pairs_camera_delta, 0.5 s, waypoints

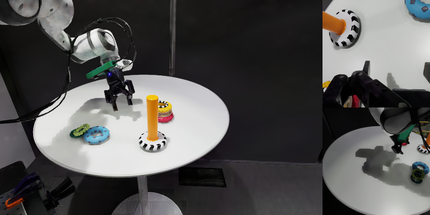R -163 2 849, 27 95 -12, -83 30 47, 82. Camera 482, -1 -87 -49

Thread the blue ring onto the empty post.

position x=-61 y=+12 z=-37 rotation rx=+9.4 ry=+41.0 rz=+5.4 grip=-24
